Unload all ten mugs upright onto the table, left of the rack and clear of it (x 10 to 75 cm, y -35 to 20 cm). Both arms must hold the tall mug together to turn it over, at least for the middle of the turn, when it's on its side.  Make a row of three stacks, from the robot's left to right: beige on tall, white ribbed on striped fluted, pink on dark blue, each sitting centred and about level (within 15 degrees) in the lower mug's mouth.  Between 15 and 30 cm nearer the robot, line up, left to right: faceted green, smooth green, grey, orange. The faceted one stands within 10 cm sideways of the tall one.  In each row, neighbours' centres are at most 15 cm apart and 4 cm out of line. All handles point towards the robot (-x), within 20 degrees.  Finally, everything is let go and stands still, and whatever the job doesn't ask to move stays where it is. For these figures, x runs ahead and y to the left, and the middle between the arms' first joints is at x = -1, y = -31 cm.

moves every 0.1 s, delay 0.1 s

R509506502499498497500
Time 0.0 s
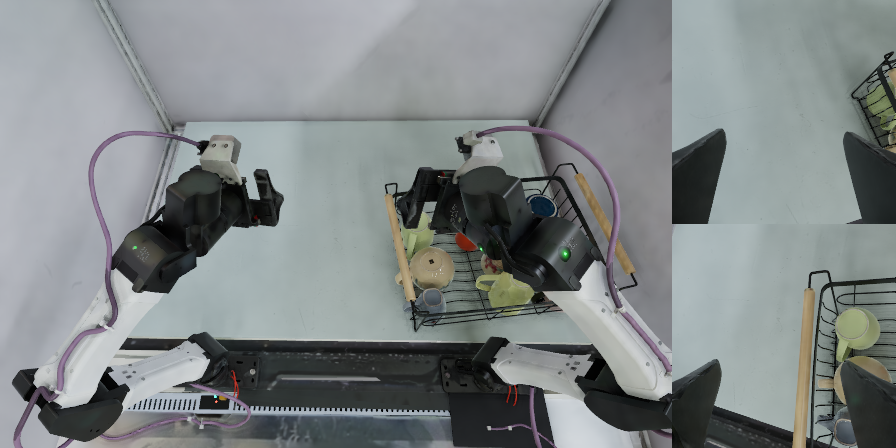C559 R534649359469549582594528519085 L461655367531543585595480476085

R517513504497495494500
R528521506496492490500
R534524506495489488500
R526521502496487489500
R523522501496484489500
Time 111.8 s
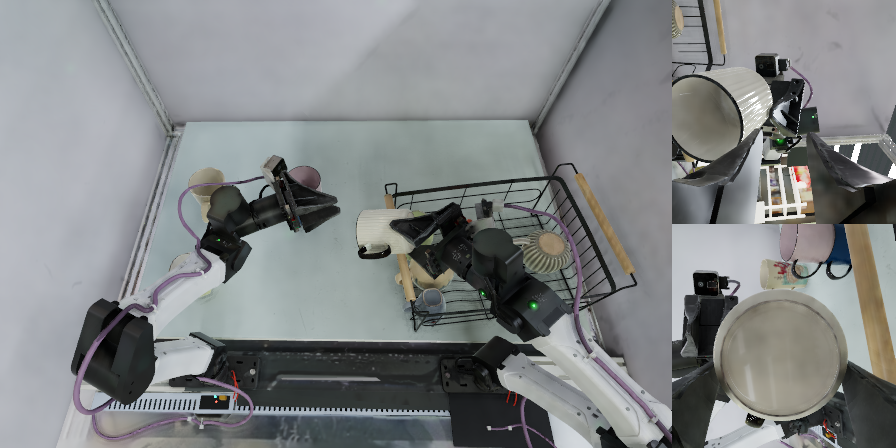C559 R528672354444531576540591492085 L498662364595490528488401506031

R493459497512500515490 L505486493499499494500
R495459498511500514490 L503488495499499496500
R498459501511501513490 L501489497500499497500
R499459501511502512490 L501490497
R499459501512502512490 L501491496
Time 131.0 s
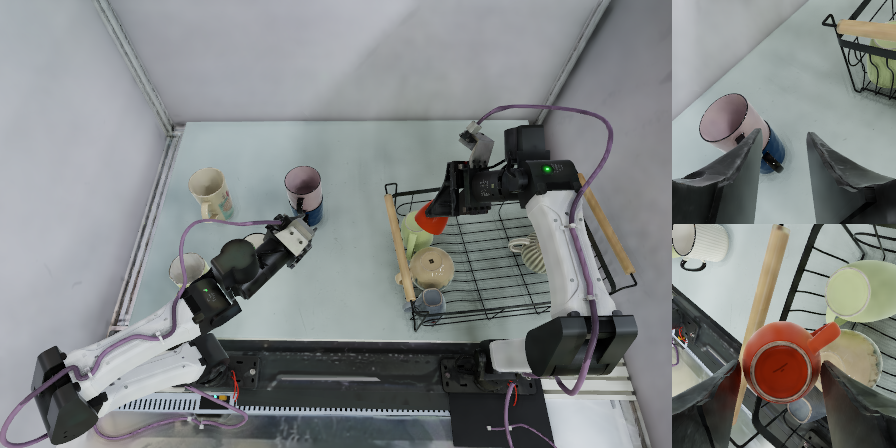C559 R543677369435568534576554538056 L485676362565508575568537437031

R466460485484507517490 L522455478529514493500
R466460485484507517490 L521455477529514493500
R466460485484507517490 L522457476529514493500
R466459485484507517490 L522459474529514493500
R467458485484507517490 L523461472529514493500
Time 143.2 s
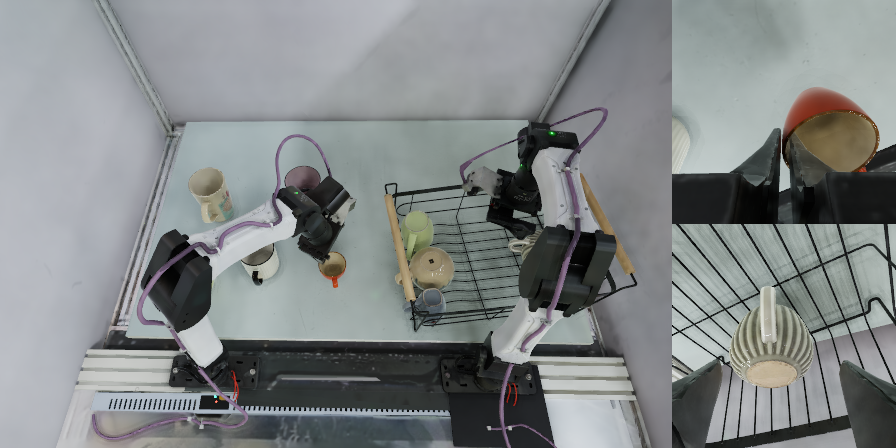C559 R599710375505600504532495594083 L488722363517597516586493449004

R506502489494502498500 L490510487493500504496
R503501491495502499500 L492508490495500504496
R501501493496502500500 L494506493496500503496
R500500495 L495505495498500502496
R499498497 L496505496
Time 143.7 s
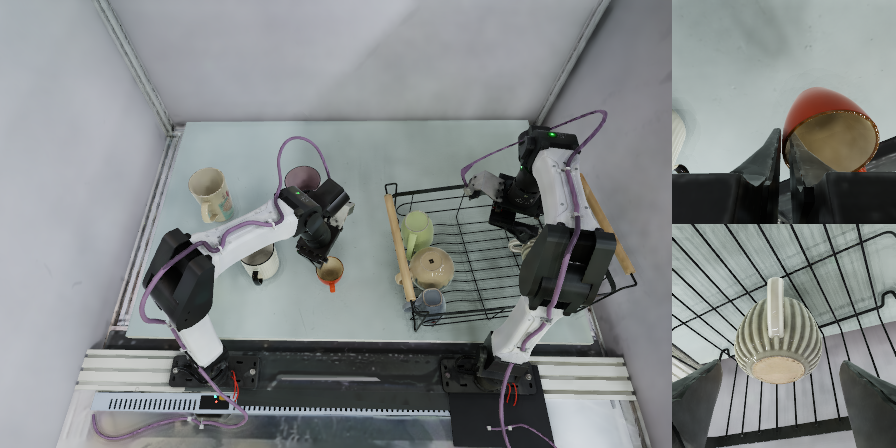C559 R601711373507600499533498594083 L486723360514598511586493449004

R499498499 L498503498
hold
R500498501 L501497502
R500498502 L502497502
R500498502 L502497502
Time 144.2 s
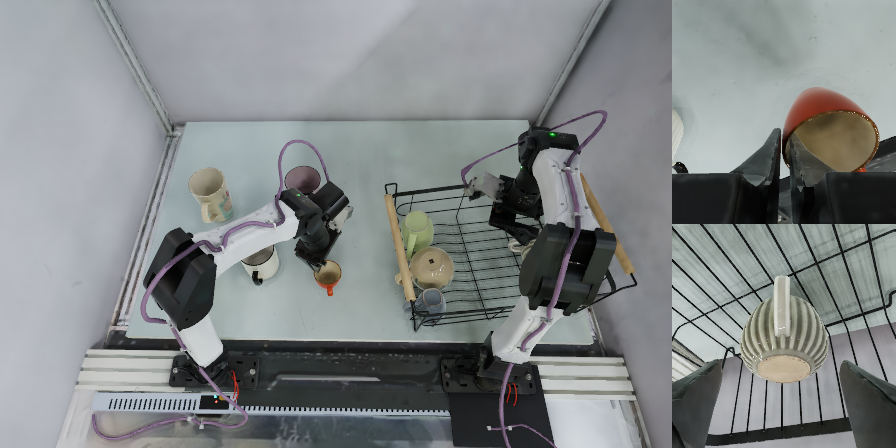C559 R600711372507600498534500594083 L485725359512599509586494449004

R500498502 L502497502
R500498502 L502497502
R500498502 L501497502
R500499502 L501497502
R500499502 L501497502
L501498502
L501498502
L501498502
L500498501
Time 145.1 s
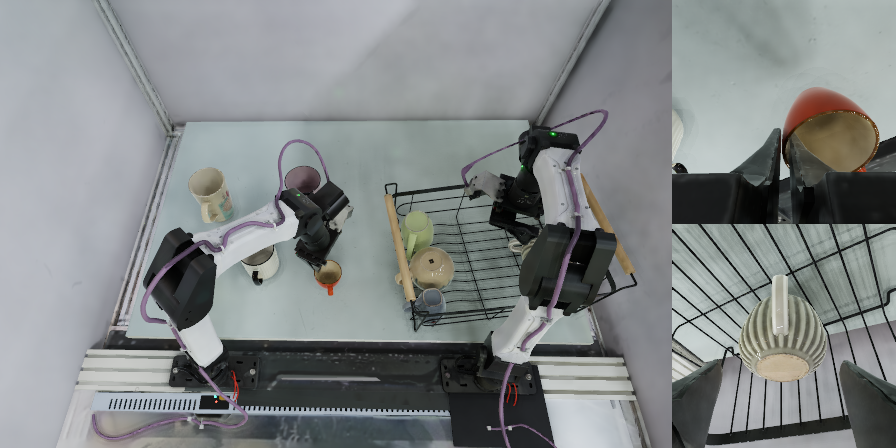C559 R601710372507600498534499594083 L485725359513599509586494449004

hold
hold
hold
hold
hold
R499504500500499500460 L500505501501500499496
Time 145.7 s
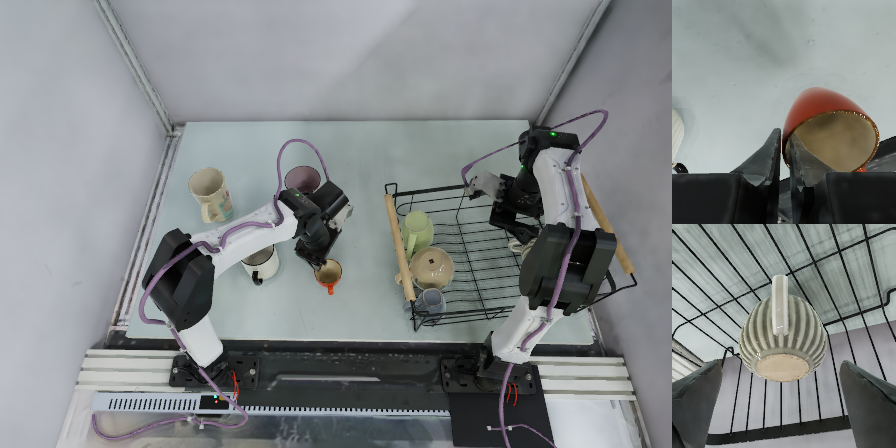C559 R601710372507600498534499594083 L486724359513599510586494449004

R498508499500499500460 L500509501503500498496
R498512498500499500462 L499513501504500497496
R498515497500499500488 L500513502505500497496
R498523497500499500492 L502512505506499497496
R499529498 L503511507506499496496
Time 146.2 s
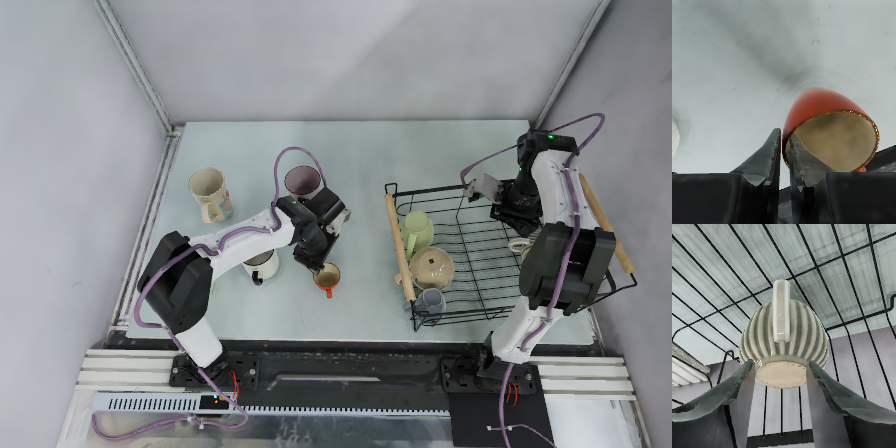C559 R601713372507600498534500594035 L485727359515598512586493449004

R499533499501498499500 L503511506505499497496
R500532501502497499500 L503510505504500498496
R501529503503498499500 L503509505503500499496
R500526504503498499500 L502508504
R500521503502498500500 L501507503
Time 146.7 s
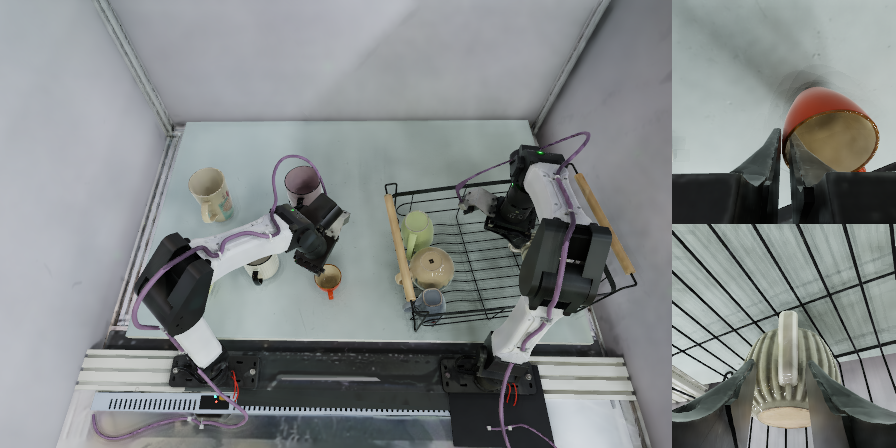C559 R600724371507600496534501594034 L485731359519597515586492449004

R500519502 L500507502
R500518501 L500507501
R500519499 L499507501
R500519498 L499507501
R500519497 L499506501
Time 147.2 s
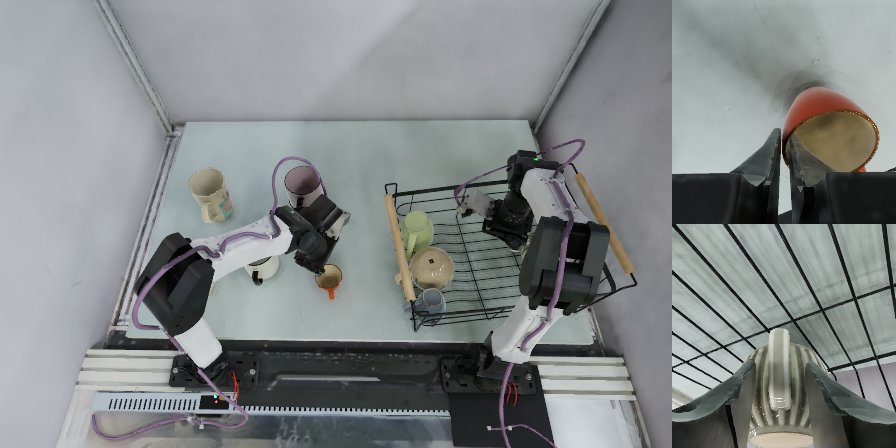C559 R601728372507600500534498594034 L486732360520597517586491449004

R500519496 L499506501
R500518496 L499506501
R500515496 L499506500
R500512496 L499505500
R499510495498497500500 L499505500
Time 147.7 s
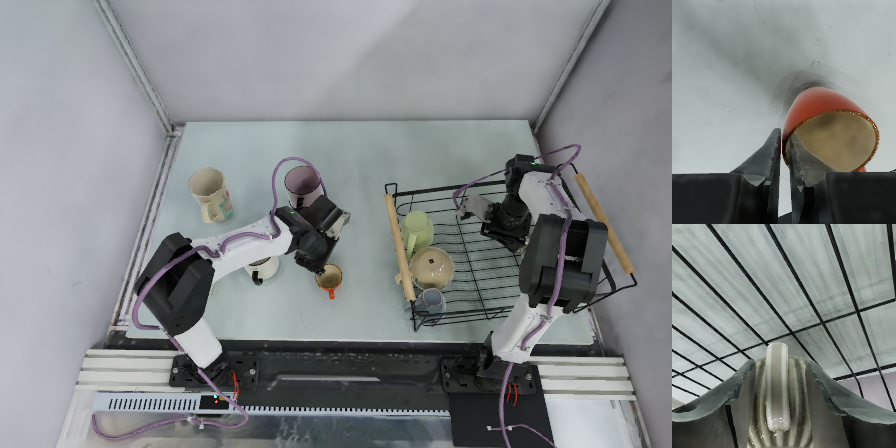C559 R601732373507600500535497594034 L486732360520597517586491449004

R499509495498497500500 L499504500
R499509494498498500500 L499504499
R499507496 L499504499
R499504498 L499504499
R500502500 L499503499
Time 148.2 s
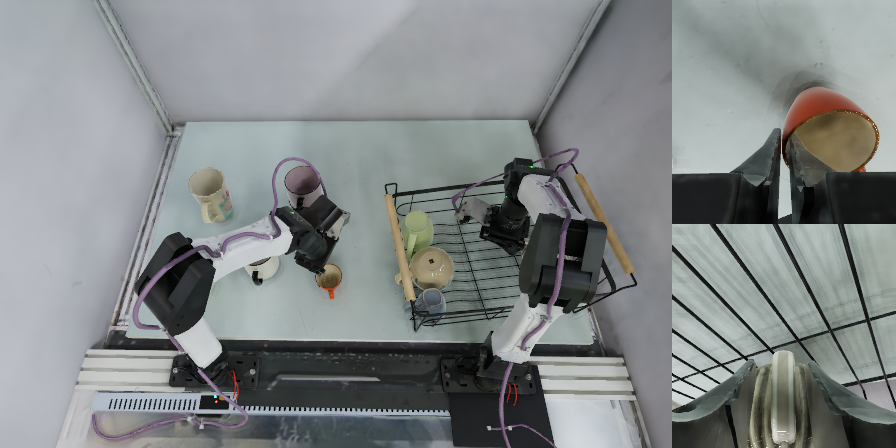C559 R601734371507600499533499594034 L486733360519597518586492449004

L499503499
L499503499
L500503499
R499501499499500500466 L500502499499500501528
R499500499499500500466 L500501500499500500528
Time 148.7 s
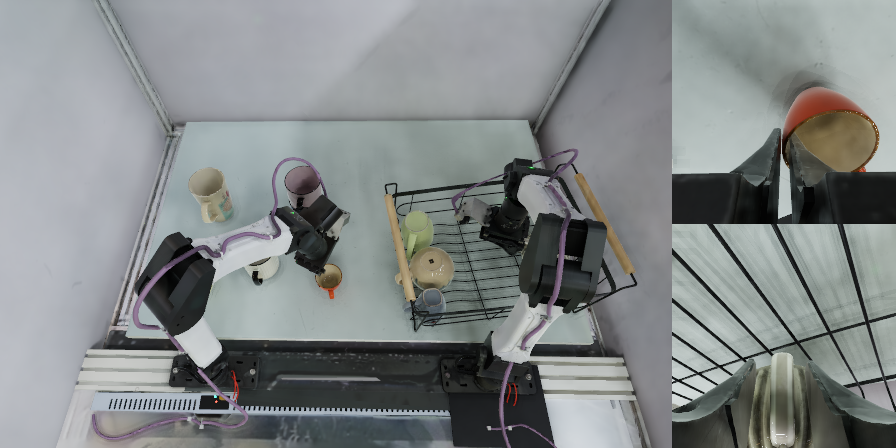C559 R601734372507600499533498594028 L486733360519597518586492449005

R500500499500500500479 L499500500499500500524
R499500499500500500486 L500495501
R499500499500500500486 L500484501
R499500499500500500486 L499474502
R501485500 L501460503500498497500
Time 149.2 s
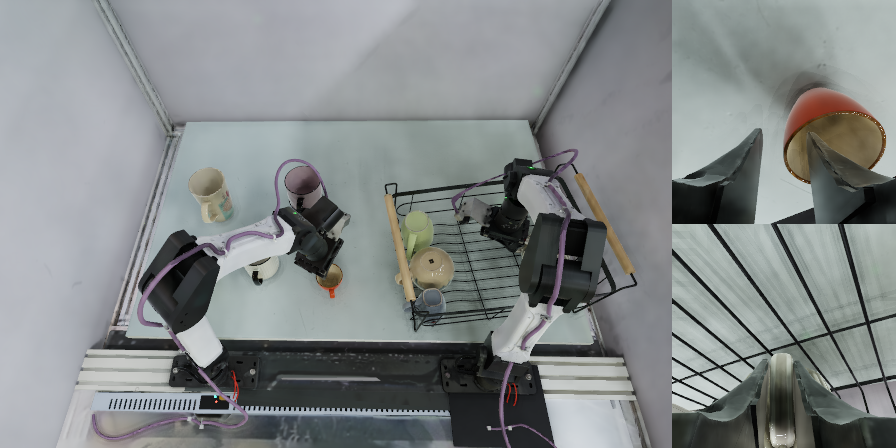C559 R601735372507600499533499594015 L485734360518597516586493449031

R502471500500500498490 L503447505499496495500
R503454501 L507442508497493491500
R504438503502500497490 L507443507493489488500
R500432503504500499490 L507450503490488486500
R494432498504501501490 L508456500488487486500
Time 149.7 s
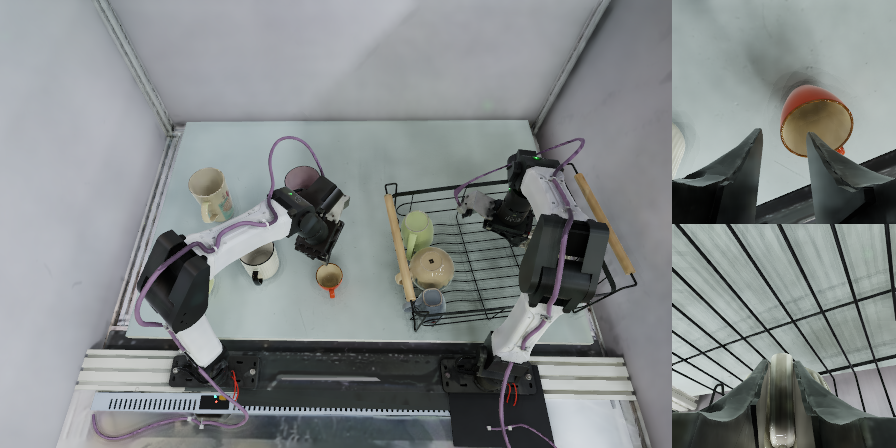C559 R601727373507600498533499595015 L487721365522596516589487455031

R491443492503501502490 L507467496489490488500
R486443490505501506490 L508471496489491489500
R483443490506502509490 L508474497489492489500
R479438492508502511490 L508472500489491488500
R472438493512502512490 L509470501490491487500
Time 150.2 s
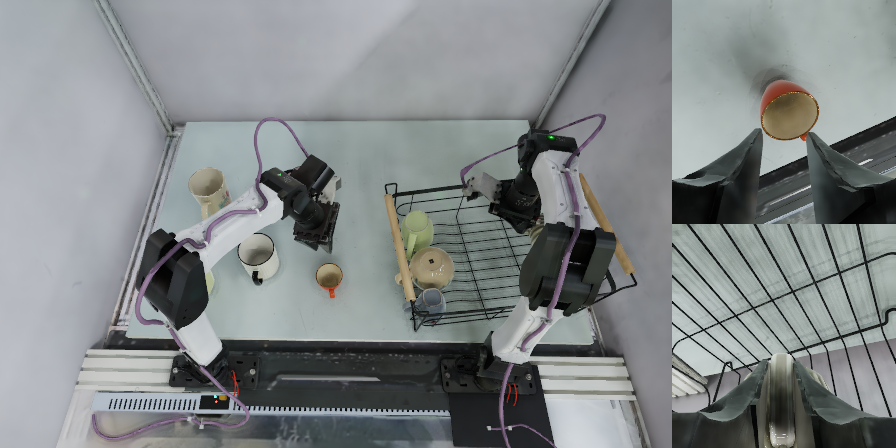C559 R598713373501600500533500594015 L489714367530595511591475467031

R465442490514503513490 L509469501490491487500
R462448488514504514490 L509469501490491487500
R457450490516504515490 L509469501489491487500
R453453495518504516490 L509469501489491486500
R456458498517503515490 L508470500489492487500
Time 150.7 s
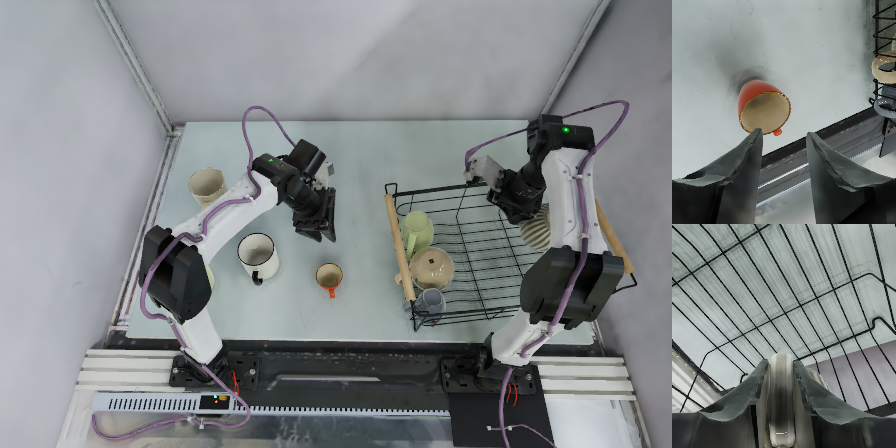C559 R588698372487599511536494593015 L491708370539592506591462481031

R455459499518503515490 L508469501489492486500
R454461501520504516490 L508467501489491485500
R458466503519504515490 L508468501490492486500
R456464503520503517490 L508467501490492485500
R455462506522503518490 L508466502489492484500
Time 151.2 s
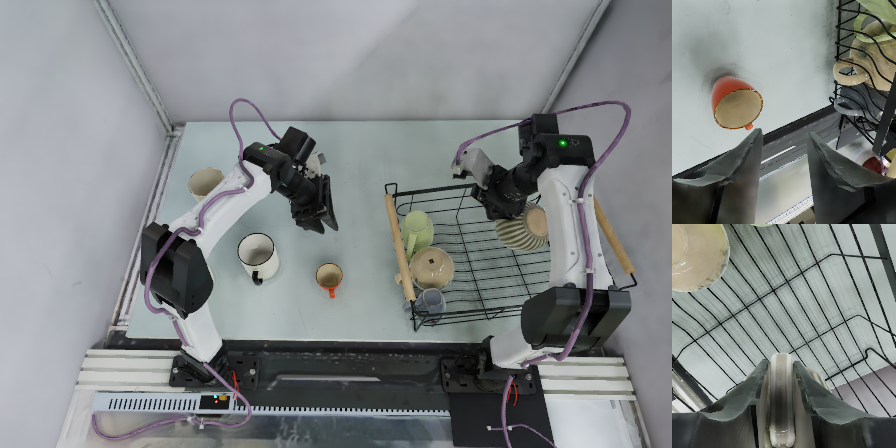C559 R572687370472592528540485590015 L493701373550586502586450497031

R460465508520502517490 L507468501490493486500
R458462508522502518490 L506467502489492485500
R456458509523502520490 L507465501489492484500
R462461510522501518490 L507467500490494485500
R459455509523500520490 L506465502490493484500
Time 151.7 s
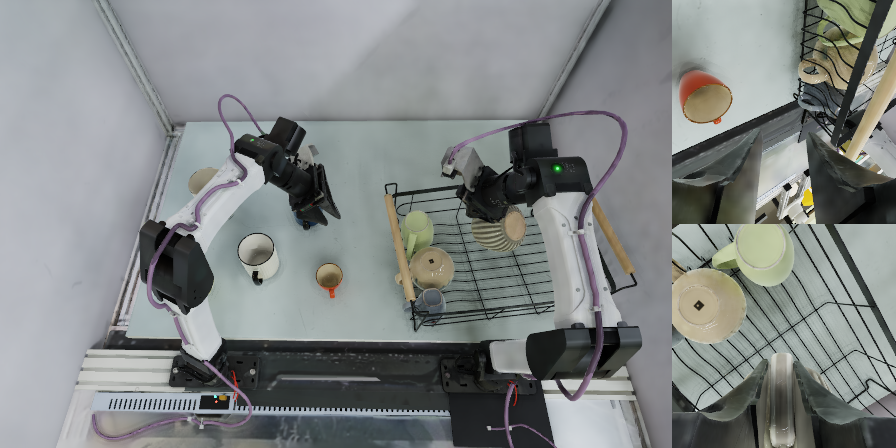C559 R559680369460582542546478586015 L494696376560580500579440512031

R457451510525500521490 L507462503490493483500
R462455510522499519490 L506465501491494485500
R459449508524498521490 L507462503491494484500
R459444508526499523490 L508460504490493482500
R465450509524499520490 L507464503492495484500
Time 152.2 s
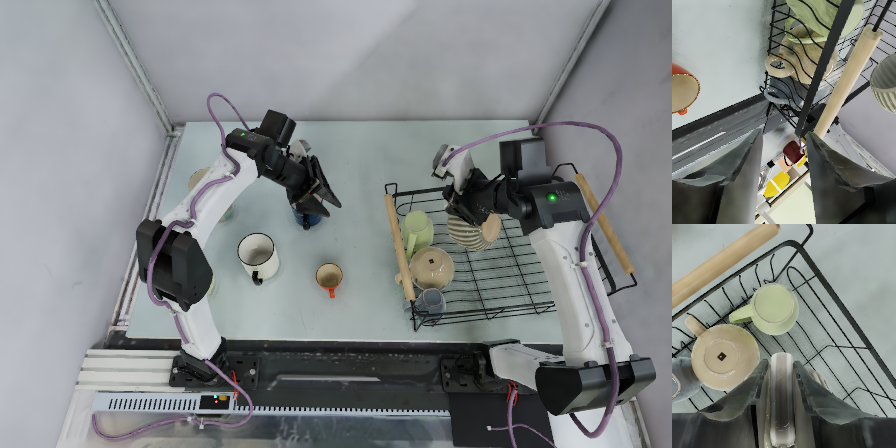C559 R547673368449567553551474582015 L495690378569572498570433526031

R462445506525497523490 L508461504491494483500
R461440507526498525490 L510457505491494481500
R456438505527497527490 L513451506489493479500
R452434501528496529490 L514447506488492478500
R456431502530497531490 L516444506488492478500
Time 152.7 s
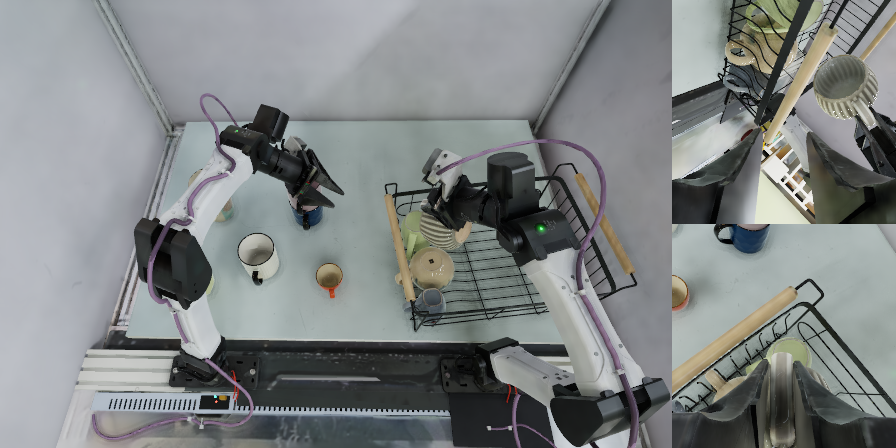C559 R536669367438551559554474580015 L497685380578563497558430541031

R460431503530498532490 L517442505487493477500
R463430503529499532490 L518441503488494478500
R474431504526500526490 L513450500492497482500
R475431500524498526490 L512451498494498483500
R476436496521497525490 L512453496495499485500
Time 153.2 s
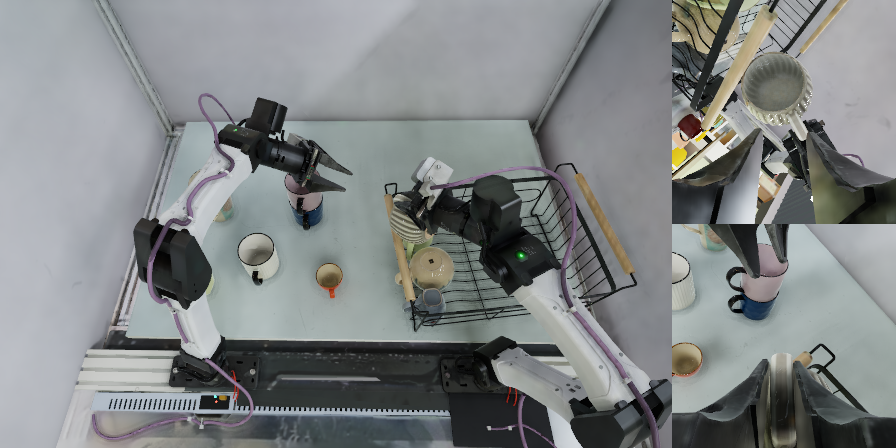C559 R522662366427524564558473577015 L503674384588548499539430560031

R480439496521497523490 L514454493496500486500
R484439495520498522490 L514457491497501487500
R488441495519499520490 L514460488499502489500
R491440496520500519490 L513462486500503490500
R493440496519500519490 L511464486501503490500
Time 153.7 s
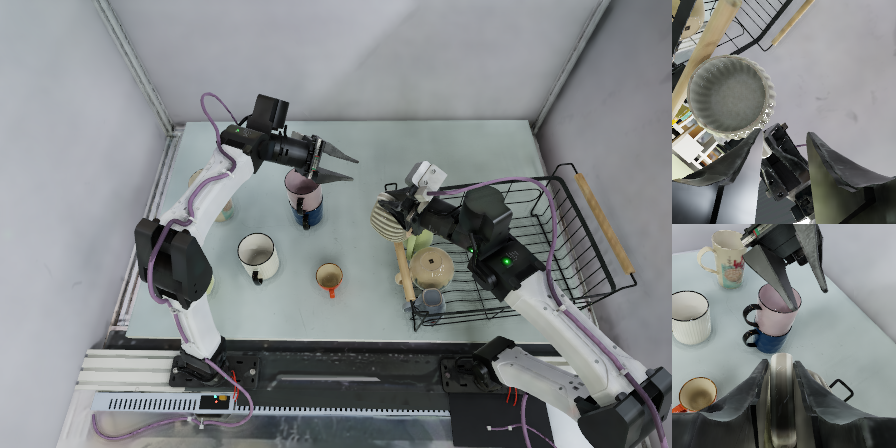C559 R515659365423512562559476577015 L506670386591541501530432567031

R494441496519500519490 L510465486501503491500
R494442496518500518490 L510465485501503491500
R495443496518500517490 L508467484502504492500
R497445496517500516490 L505469484502504492500
R500447496516501515490 L503471485503504493500
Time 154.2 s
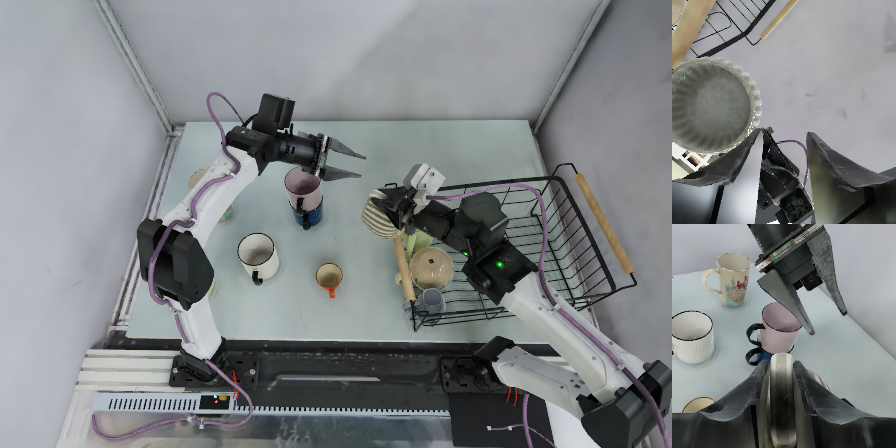C559 R512656365421504562559476577015 L510667386593538501526434570031

R501449496515501514490 L501472485504504493500
R501450496515501513490 L501473484504505494500
R502450495514500512490 L500474483504505494500
R502452496514500512490 L500476484503505495500
R503456496513500511490 L500480488503503496500
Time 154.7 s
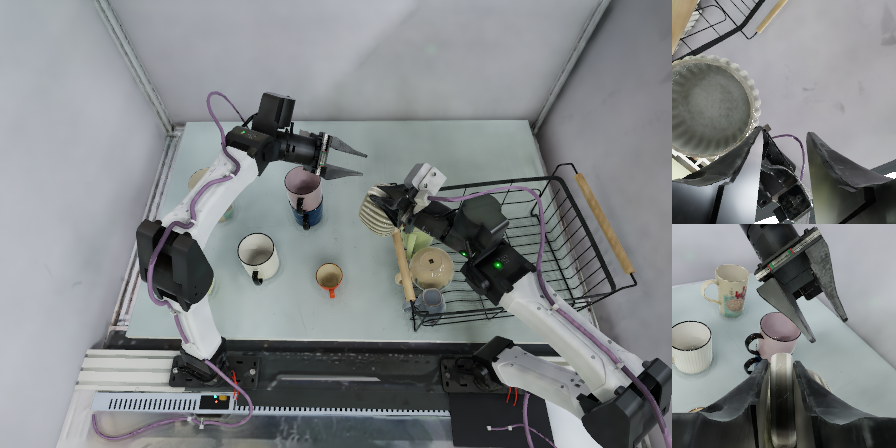C559 R511653365422499562561476576015 L511664385594535500525433569031

R503459496512500510490 L500487493502502498500
R503465496511500508490 L500495499
R502472497508500506490 L500499502
R501481498506500504490 L500502503
R500490499503500502490 L500504503
